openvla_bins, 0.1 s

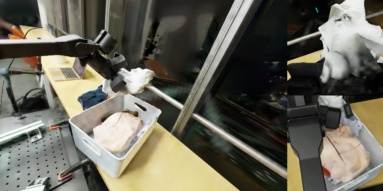R -96 -62 557, 50 41 76, 41 66 -63, 40. Camera 545, 22 -85 -48

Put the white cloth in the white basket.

132 142 132 123 128 134 0
